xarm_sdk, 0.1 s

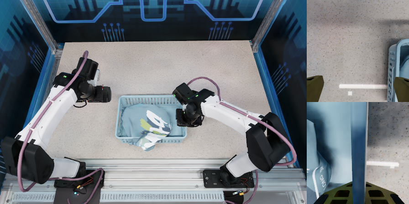R 217 -130 75, 9 14 -99, -1 -99 -14, 4. L 294 234 181, 38 -2 -93, 0 -100 2, 79. Camera -171 -11 943, 50 1 -87, 0 -100 -1
right.set_servo_cartesian([217.1, -129.7, 75.3, -172.0, -5.0, -1.1])
right.set_gripper_position(41)
left.set_servo_cartesian([293.6, 233.7, 181.0, 178.9, -22.3, 0.4])
left.set_gripper_position(720)

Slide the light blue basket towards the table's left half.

right.set_servo_cartesian([219.3, -102.4, 78.5, -167.9, -8.8, -1.1])
right.set_gripper_position(0)
left.set_servo_cartesian([279.0, 230.0, 187.5, 180.0, -17.6, 0.5])
left.set_gripper_position(713)
